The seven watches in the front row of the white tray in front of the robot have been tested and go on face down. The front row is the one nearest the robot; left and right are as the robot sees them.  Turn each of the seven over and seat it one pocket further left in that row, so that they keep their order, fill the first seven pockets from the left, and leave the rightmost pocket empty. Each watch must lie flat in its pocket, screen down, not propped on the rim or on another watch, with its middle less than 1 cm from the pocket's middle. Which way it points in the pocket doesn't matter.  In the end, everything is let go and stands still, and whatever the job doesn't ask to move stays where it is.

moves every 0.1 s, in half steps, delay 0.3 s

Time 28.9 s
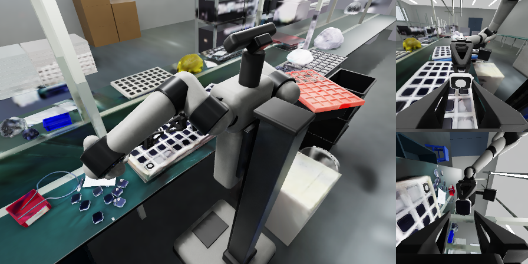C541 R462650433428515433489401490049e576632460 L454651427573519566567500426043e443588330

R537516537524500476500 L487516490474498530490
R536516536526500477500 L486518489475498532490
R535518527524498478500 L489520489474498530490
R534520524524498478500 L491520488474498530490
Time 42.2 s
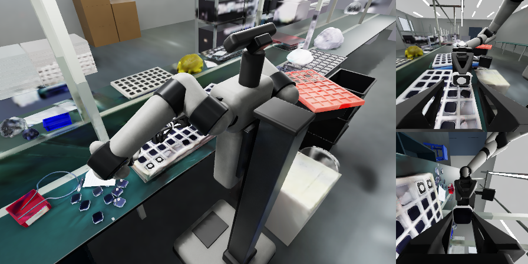C541 R464651439426505433497400496037e576624466 L463649436573500568568500427066e443599335

R497478488497496508490e500522484 L511502506
R498480493499498507490e500518487 L506502502
R499482489 L504502501
R500482484 L504502501
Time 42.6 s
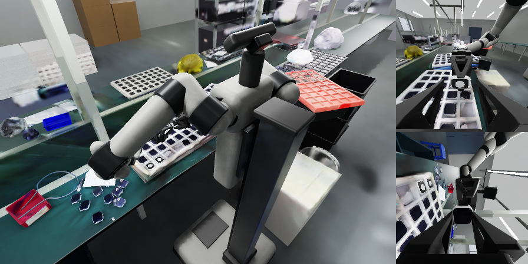C541 R464652438426502433498400500037e576630462 L464649437573500568568500427066e443599335

R497480488 L504502501
R498488496 L502502501
R498492499
R500494497
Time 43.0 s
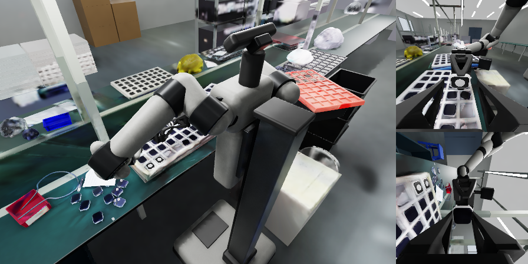C541 R464651437426500432500400500037e576631461 L464649437573500568568500427066e443599335

hold
hold
hold
hold
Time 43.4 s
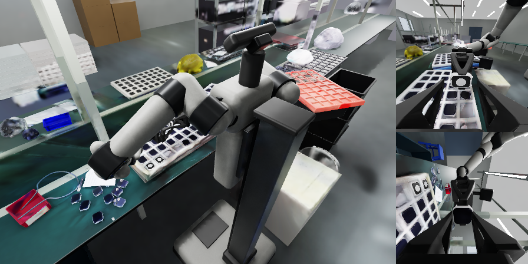C541 R464650436427500432500400499037e576631461 L464649437573500569569500427066e443599335

L506502505500500500493
L511502511500500500493
L513500510500502500488
Re498532473 L508500506500500500493
Re499538466 L502500504500500500460
R502502491 L503502500500502500460
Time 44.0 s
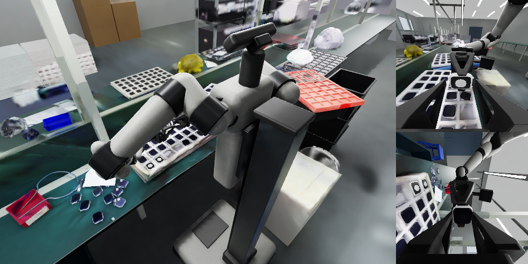C541 R464650436427500432500400499037e576632460 L466650439573501568568500427056e443600336

R499500494498498499514 L504500498500502500460
R501502496500498497514 L504498498501502498460
R501502496498498499513e493534467 L504498498501502498460
R503504502e494538462
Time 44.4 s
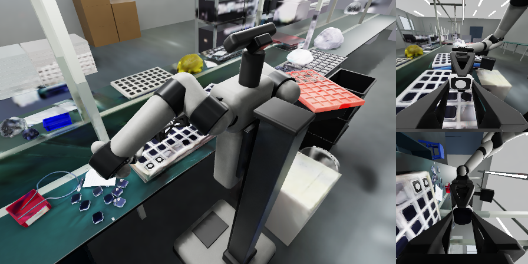C541 R464650437426501433500400499037e576636457 L466650439572501569569500428043e443600336

R511500506 L499500494
R520502513 L493500492
R534504534509502489500 L489502489489500511490
R546502549516504480500e550464524 L487504487477500523490
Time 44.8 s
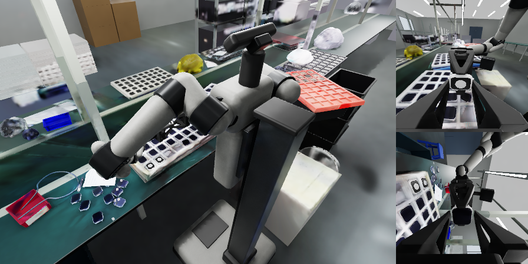C541 R464650436427500432500400500049e577638455 L466650439573501568568500427043e443599336

R549510551524506473500e555450530 L481504488474498533490
R546510549524506473500 L479504491476498534490
R545514543522504472500 L484512488473498532490
R542516543524506473500 L484512488473498532490
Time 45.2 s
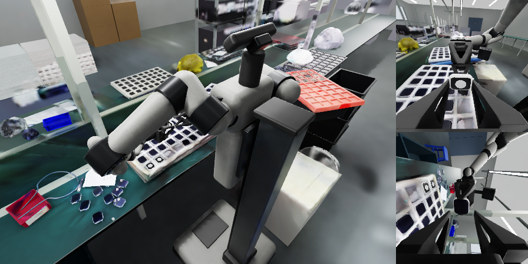C541 R472650443426513434488401494049e584632458 L466651437573519566567499426043e442592334

R539516538524504473500 L484512488475498532490
R540518534522504472500 L484514488475498532490
R537518531524504473500 L486518489474498530490
R536518523523502474500 L489518491475498532490
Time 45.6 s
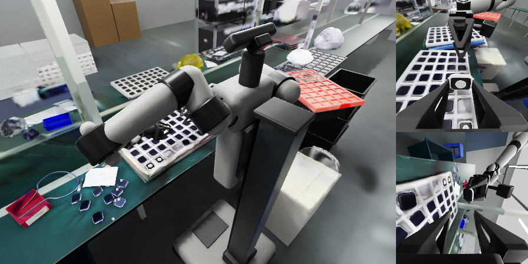C541 R480653450428535440469407482049e592619464 L464655434566547559567499426043e443582333

R532520520521502473500 L489520491475498532490
R530522516521502473500 L492522491475500532490
R527520514521502473500 L494522495475500532490
R524520511521502473500 L498522496477500530490
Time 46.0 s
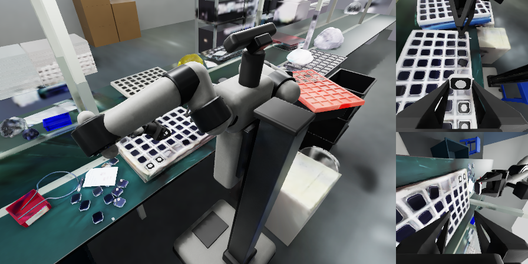C541 R487657455435556449451417472049e597607468 L462660431553571547568498427043e443576333

R521520509521500473500 L498522496477500530490
R519518508521500473500 L497522498477502530490
R515516507521502473500e494476508 L497522500477502530490
R513516505521502473500e492482507 L499522502478502531490
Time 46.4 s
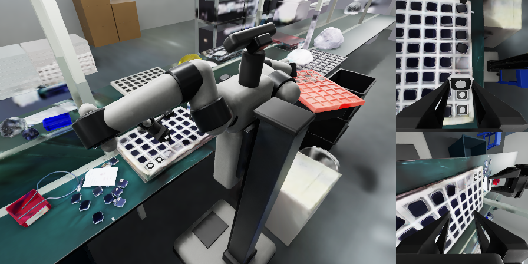C541 R492663457446574460435433464049e598599469 L462666428535589530569498427043e442575339

R509510507523500474500 L502524501478502528490
R505510509521500476500 L502524504479502527490
R507512501518500474500 L501522506484502523490
R503510500520500475500 L496522505487502520490
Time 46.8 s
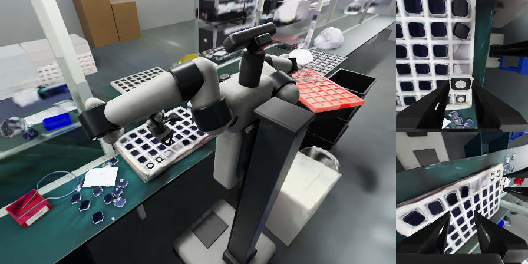C541 R496667459461588472421453460049e597596470 L462672426516598512568498427043e440578349

R497506500520500478500e477512507 L495524503490500515490
R497506500518500476500e471512508 L496522505494500511490
R491496511514498485500 L496514502
R491498518513500490500 L498516499
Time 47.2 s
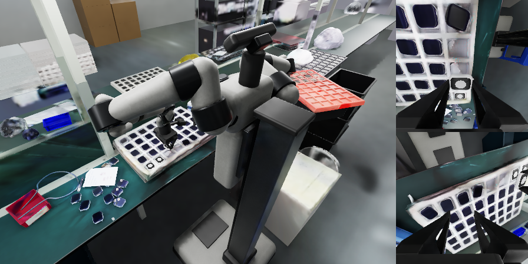C541 R499672457479596484413474458049e595597471 L462676426503600501568499426043e440582358

R499506514513502487500 L496518499
R500508510511500486500 L497520500
R495502509509498492500e482498506 L500512500
R494500511508500493500e481490508 L499510502
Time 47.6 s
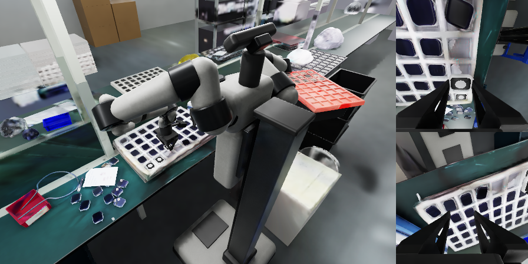C541 R499672458489599492410486458049e592598472 L462679426501600499568499426043e440584361

R496502525510502490500 L499512502
R497506530511504489500 L499514502
R501510518507502491500 L499512502
R500512520506502492500 L499510502
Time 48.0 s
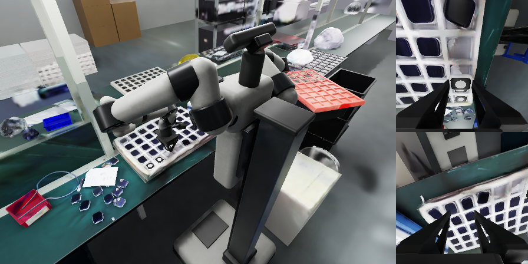C541 R499671456493600495410492457049e589598472 L462681426500600499568499427043e440585362

R503512522509502489500e479492507 L499510502
R501510521506502492500e482490506 L499508502
R493500528507500498500 L499504502
R492500527
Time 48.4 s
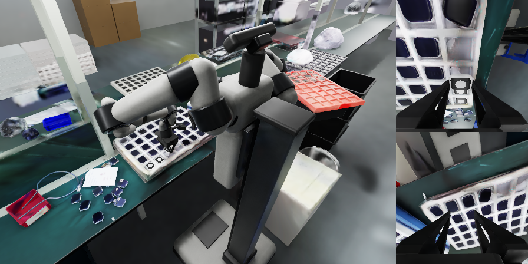C541 R500673455499600498409498458049e587598473 L462683426501600499568499427043e440586362

R496504522
R497504520
R499504512
R501504506
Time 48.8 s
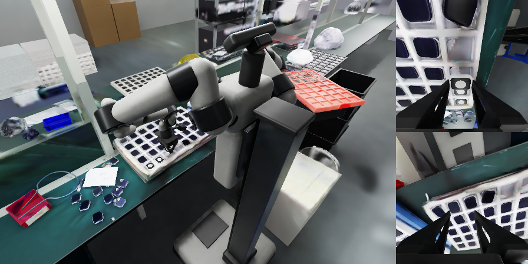C541 R499673457499600500409499458049e586596473 L462683426500600499568499426043e440587362

R502502504
hold
hold
hold
